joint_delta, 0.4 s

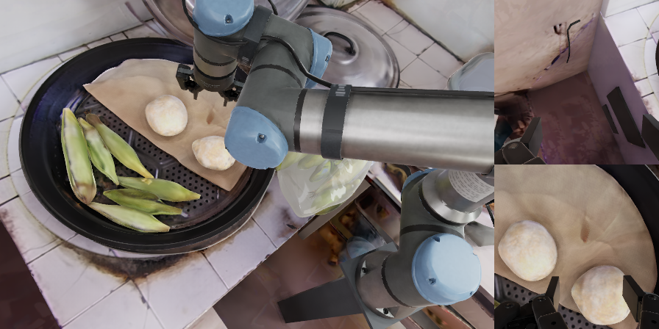R joints -39 -97 -106 -62 73 79, 492 -192 194, 26 -12 -96, -49 -87 -3, 60. L joints -46 -53 -111 -84 69 41, 375 527 421, 48 -3 -87, -2 -100 2, 88. Camera 71 0 756, 38 -32 -87, -37 -91 18

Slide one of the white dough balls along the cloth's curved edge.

R521335628494527610499
